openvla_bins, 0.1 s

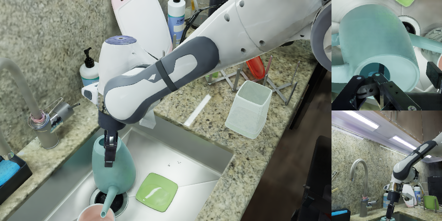R -159 127 846, -17 83 53, 14 56 -82, 64. Camera 871, 0 -67 -74

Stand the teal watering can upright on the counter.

128 128 128 128 128 128 174
